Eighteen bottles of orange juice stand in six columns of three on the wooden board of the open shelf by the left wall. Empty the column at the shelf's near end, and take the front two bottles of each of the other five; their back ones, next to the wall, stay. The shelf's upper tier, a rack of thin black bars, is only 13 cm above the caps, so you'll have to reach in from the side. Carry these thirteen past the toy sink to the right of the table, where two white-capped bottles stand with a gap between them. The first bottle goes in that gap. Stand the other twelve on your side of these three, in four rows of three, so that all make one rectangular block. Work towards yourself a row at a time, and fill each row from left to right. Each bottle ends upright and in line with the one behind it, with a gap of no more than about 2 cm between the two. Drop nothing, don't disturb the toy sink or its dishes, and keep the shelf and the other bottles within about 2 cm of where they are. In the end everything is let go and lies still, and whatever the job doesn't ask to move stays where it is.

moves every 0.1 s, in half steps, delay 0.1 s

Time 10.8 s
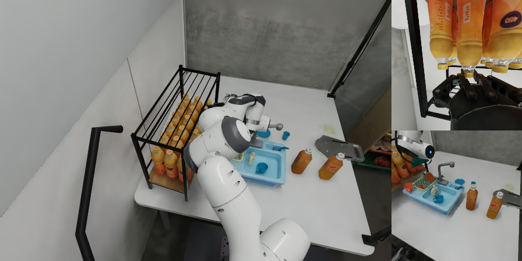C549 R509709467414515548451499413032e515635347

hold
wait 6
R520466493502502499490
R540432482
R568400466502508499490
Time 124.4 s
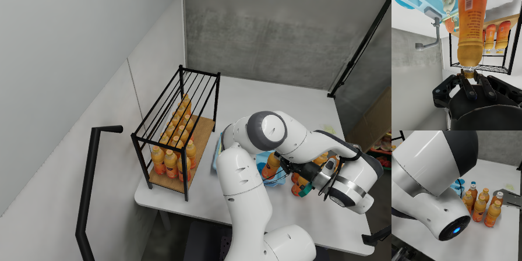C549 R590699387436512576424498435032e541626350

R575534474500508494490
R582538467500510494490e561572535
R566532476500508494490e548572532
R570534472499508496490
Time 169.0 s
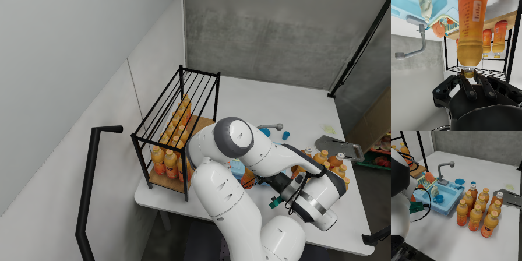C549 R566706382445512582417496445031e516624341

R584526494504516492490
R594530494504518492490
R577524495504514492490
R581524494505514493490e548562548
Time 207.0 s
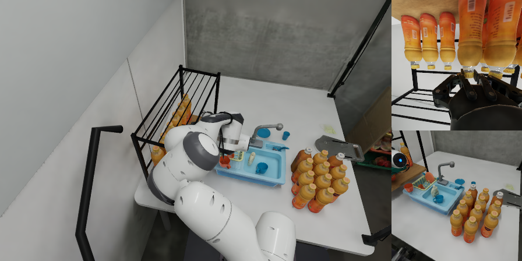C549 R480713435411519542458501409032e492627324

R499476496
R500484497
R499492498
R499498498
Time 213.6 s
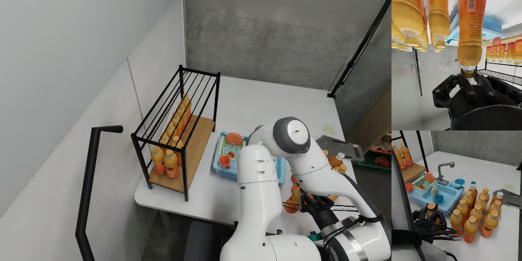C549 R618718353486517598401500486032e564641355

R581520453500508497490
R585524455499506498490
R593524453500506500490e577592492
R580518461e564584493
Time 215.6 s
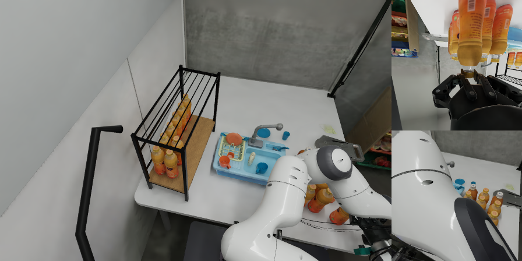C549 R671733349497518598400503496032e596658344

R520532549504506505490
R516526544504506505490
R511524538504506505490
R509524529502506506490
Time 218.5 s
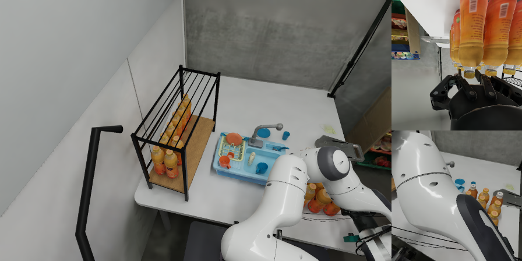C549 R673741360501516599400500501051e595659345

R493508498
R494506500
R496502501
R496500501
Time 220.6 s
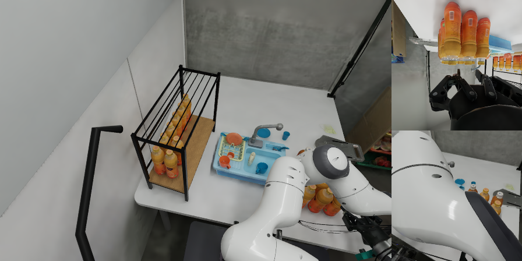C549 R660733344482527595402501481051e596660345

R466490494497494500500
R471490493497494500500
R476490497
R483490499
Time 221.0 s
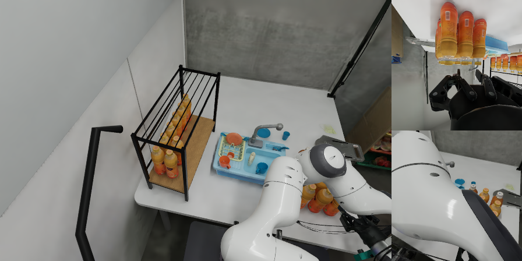C549 R657733343480528594402501479051e594661346

R486488499
R487488498
R487488498
R492490499
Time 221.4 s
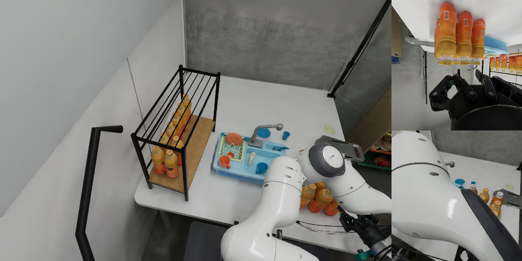C549 R657732343480528594402501479051e594661346

R493494501
R496498501
hold
hold
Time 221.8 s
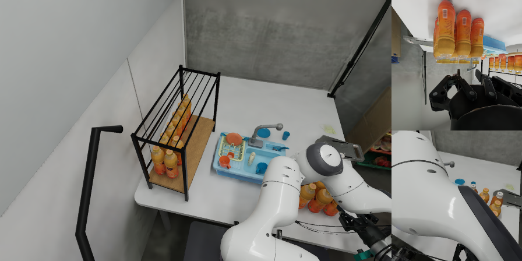C549 R655732343479529593402501478051e592661347

hold
R501498504e498496501
R495494522500498500500e486490509
R486486546500494497500e469480519
R474476577500490494500e445468531
R458466609501486492500e420452539
R442456636501486489500e396436544
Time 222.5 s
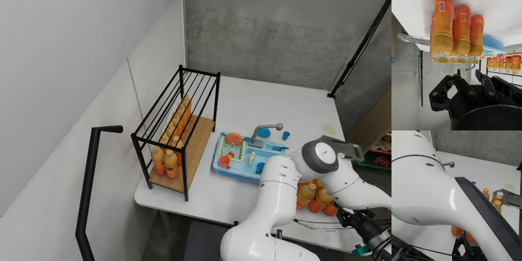C549 R650729353472529591405503470051e584659351

R427448656502486487500e374420543
R409442668504486486500e355406536
R389434675507486489500e340398525
R366430676508484491500e332392509
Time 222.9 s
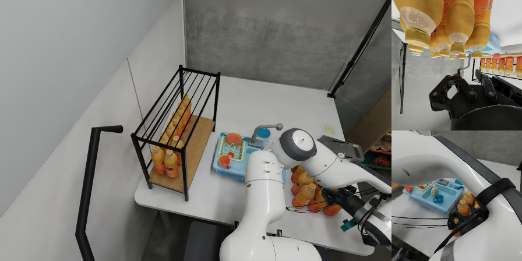C549 R636724374462531587410509457051e567652356

R345426670510484494500e323386489
R323426660510484497500e321382468
R303426645513486500500e321380447
R286428628511486504500e327380426
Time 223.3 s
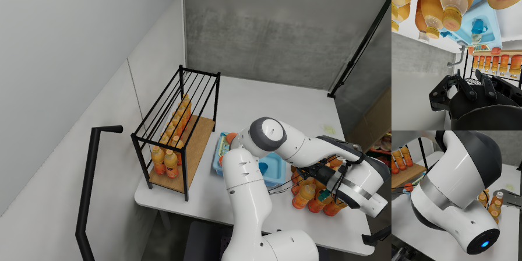C549 R608715399449531580419515443051e540640355

R273432606511486507500e339380403
R263438582509484511500e356380386
R261442558506484513500e379384372
R264448534504486517500e401386364
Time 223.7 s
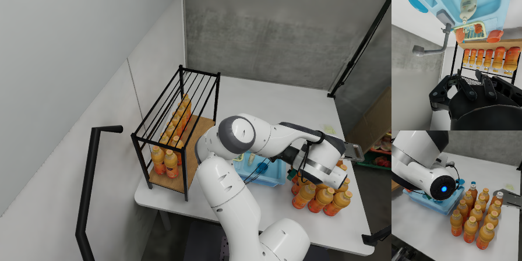C549 R570709413437529572429516431051e515628342

R272456512501486517500e424392357
R282462493500486518500e447396359
R296470476497488518500e469404364
R314474463496488519500e487410373
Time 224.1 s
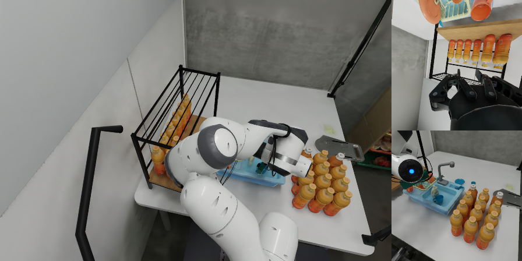C549 R533706411426526562439512422051e500617324

R335480456493490519500e503418385
R356484454491492518500e516426398
R380486457492494515500e524434414
R404486464492496512500e529442429
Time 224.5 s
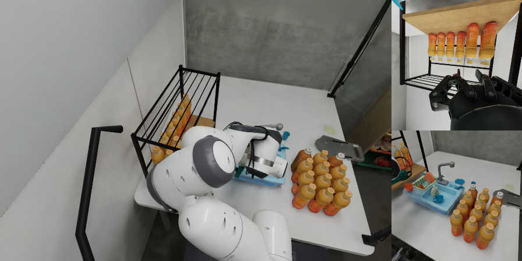C549 R505706401417525551449505414051e496609307

R431486474493500511500e531450447
R460484490495504510500e531460466
R483484504498508510500e530468483
R497482515499510508500
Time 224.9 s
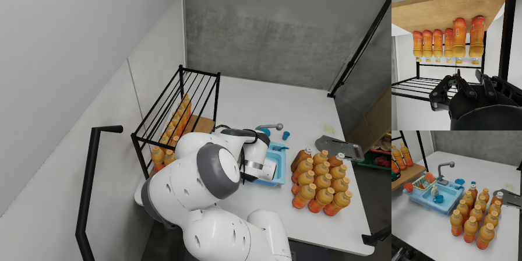C549 R498706396415525547452501412051e497606301

R504484520500510506500
R504484520500510506500
R502484521500508506500
R501486520500508506500
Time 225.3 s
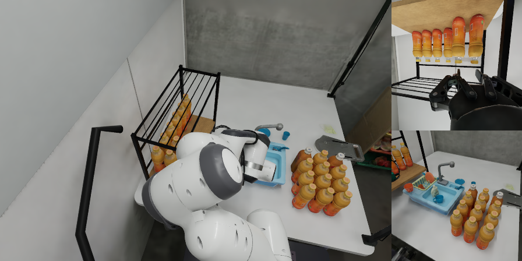C549 R498706396416524548451501413051e498605301

R500486518501506504500
R499488514
R498492510
R498496507
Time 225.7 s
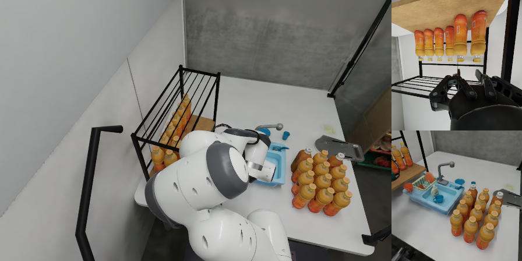C549 R498704398417522551448500415051e500603301

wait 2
R500504500
R502504499
R502504499
R502504499
R502504499
R502504499
R502504499
R502504499
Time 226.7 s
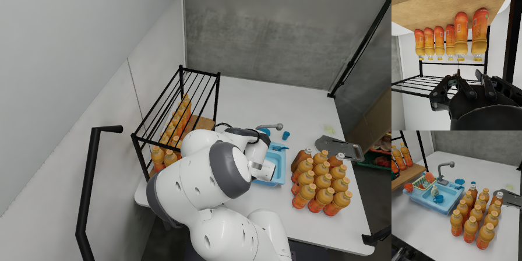C549 R498704398417522551448500415051e500603301

hold
hold
hold
hold
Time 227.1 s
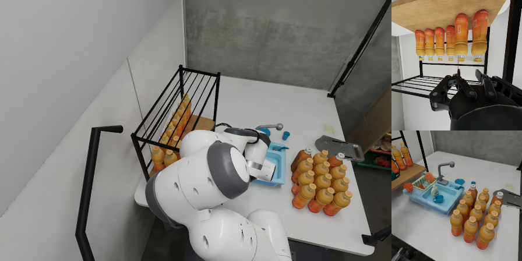C549 R498704398417523551448500415051e500603301

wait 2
R478508521498496501500
R462518542498492501500
R456524556498492501500
R449532564499490498500
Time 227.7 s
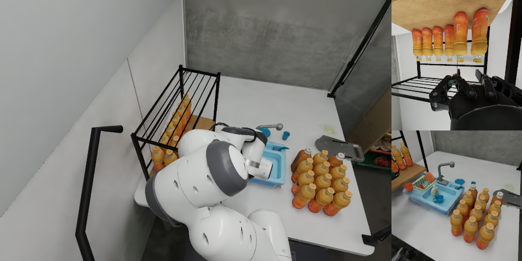C549 R493706401415522548451500413051e499605303

R449534561499490498500
R451536554499490498500
R465530542499494498500
R470524536497496500500
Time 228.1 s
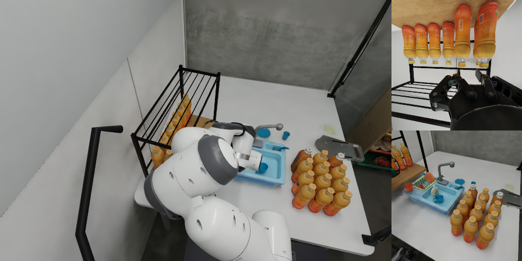C549 R484710409412523542457500410051e496610309

R476518531
R478514527498498501500
R481512524
R487512522
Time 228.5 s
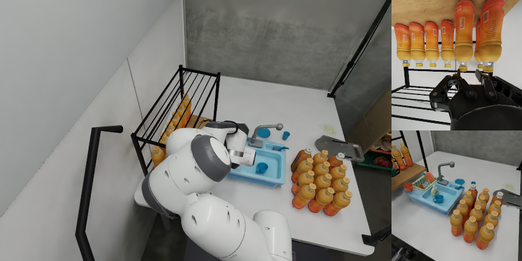C549 R480712411411523540459500409051e494613311

R490510519
R491510518500500500500
R491510518
R493510519
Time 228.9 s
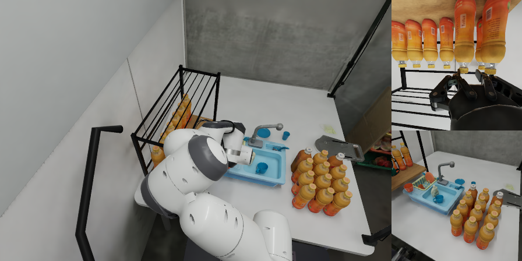C549 R478713413411523539460500408051e493615312

R496510517
R500508513
R505508512
R508506509
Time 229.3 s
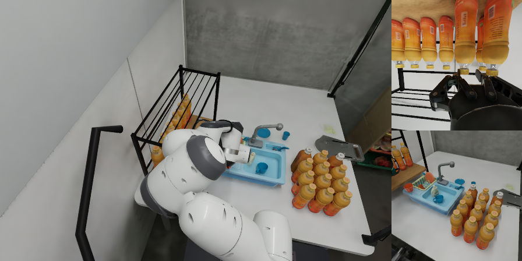C549 R476713414411522539460500408051e492616312

R508506509
R508504509
R506504508
R502502506
hold
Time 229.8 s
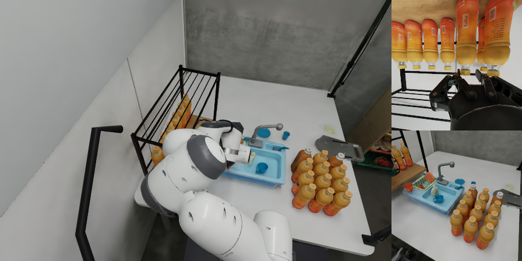C549 R477714415411523540459500409051e493616313

hold
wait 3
R494498505
R483498511
R478498514
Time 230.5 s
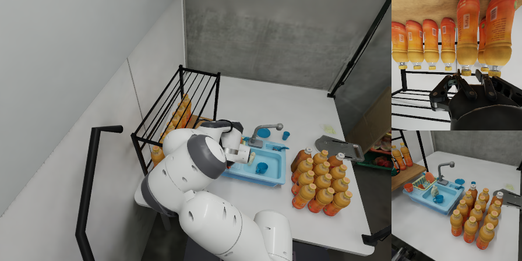C549 R476714416411523540459500409051e493616313

R476500512
R482500510
R487502506
R494502502
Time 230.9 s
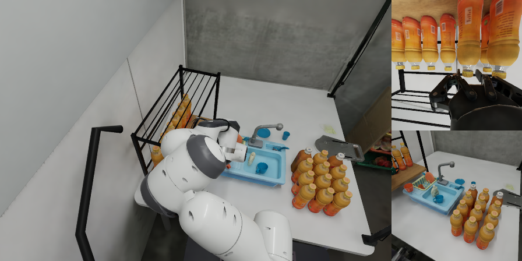C549 R473713417411522540459500409051e492616313

hold
hold
hold
R499502498499500498460
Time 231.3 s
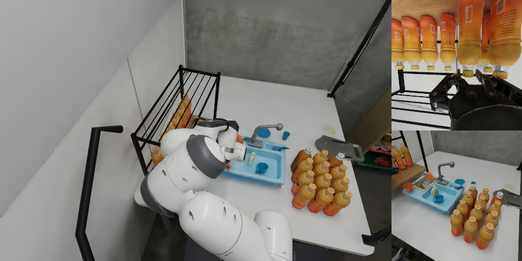C549 R473713417411522540459500409051e492616313

R499502498499500498460
R499502498500498500460
R499502498500498500460
R499502498500498500467
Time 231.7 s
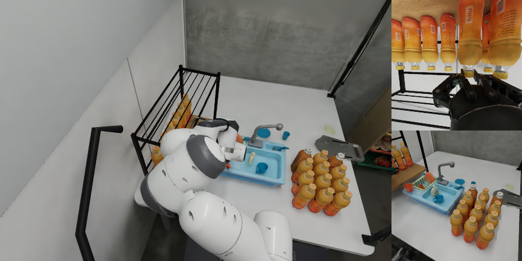C549 R473714418411523540458500409032e492616313

R499502498500498500467
R499502498500498500468
hold
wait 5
R503486497
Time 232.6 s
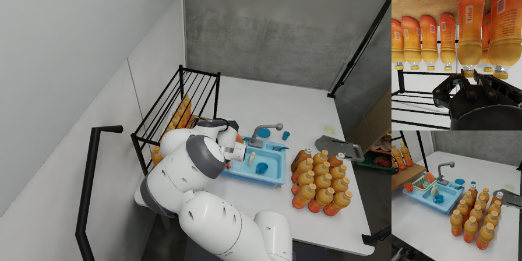C549 R473714418411522540459500409032e492616313

R505470496
R505470496
R503470497
R502470499
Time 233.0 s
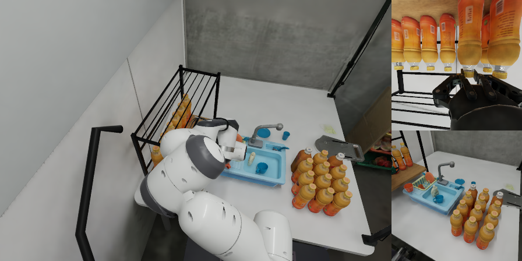C549 R473714417411524539460500408032e492616313

R502470499
R501470502
R500476500
R502482499
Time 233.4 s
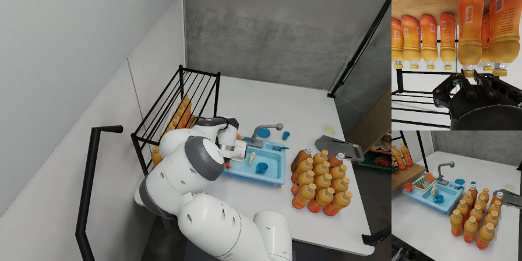C549 R473711417411524539460500408032e492616311

R500486497
R500490497
R500492500
R498496501
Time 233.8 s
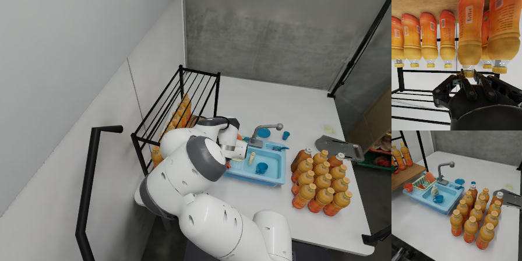C549 R474710417411523540459499409032e493615311

hold
hold
hold
hold
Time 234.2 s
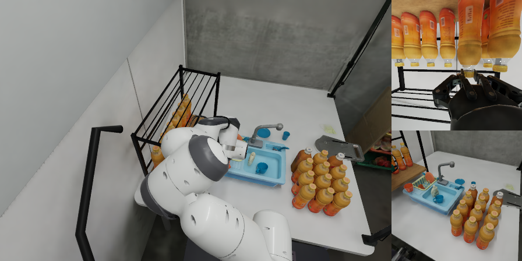C549 R473709417411522540459499409032e493614311

R524502482
R548500464502502499490
R566496454
R577486445503506503490
R577480440502506506490
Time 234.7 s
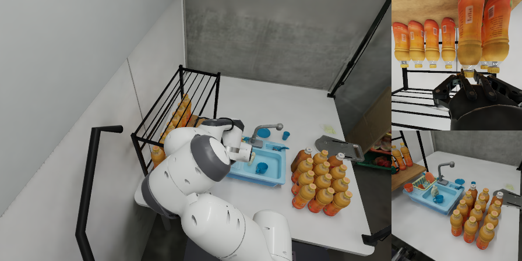C549 R482712413412525541457499410032e495612310

R576476438502506506490
R555476451504504505490
R556474455504506505490
R561474454505506506490
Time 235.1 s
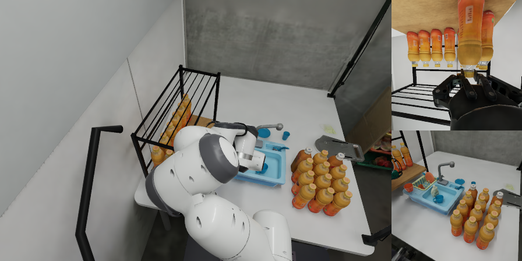C549 R494711404414526545453498412032e498608309

R571472451505508506490
R560474462507506505490
R564472467507508505490
R568470469507510505490
